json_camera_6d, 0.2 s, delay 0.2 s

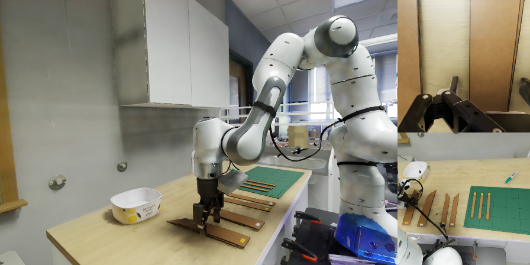R 38 304 616, 5 100 7, -57 9 -82, 75. Camera 362, -4 -100 -7
{"arm": {"position": [0.038, 0.304, 0.616], "rotation": [0.818, 0.002, -0.575, -0.573, 0.086, -0.815], "gripper": 0.075}}

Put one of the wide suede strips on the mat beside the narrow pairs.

{"arm": {"position": [0.036, 0.304, 0.616], "rotation": [0.819, 0.004, -0.574, -0.573, 0.075, -0.816], "gripper": 0.035}}
